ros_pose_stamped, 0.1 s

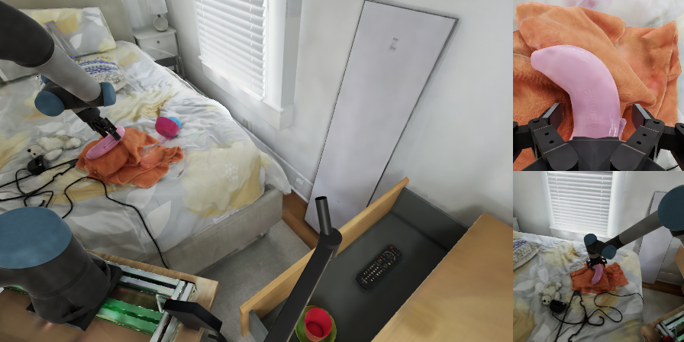R 575 339 111, 16 -29 -94, -26 -93 25, 80. Camera -171 -470 752, 72 19 -67, 25 -97 0
pose: {position: {x: 0.5750, y: 0.3389, z: 0.1107}, orientation: {x: 0.978, y: -0.120, z: 0.100, w: 0.138}}
gripper: {position: 0.0799}

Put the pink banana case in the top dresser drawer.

pose: {position: {x: 0.5749, y: 0.3391, z: 0.1108}, orientation: {x: 0.978, y: -0.120, z: 0.100, w: 0.138}}
gripper: {position: 0.0758}
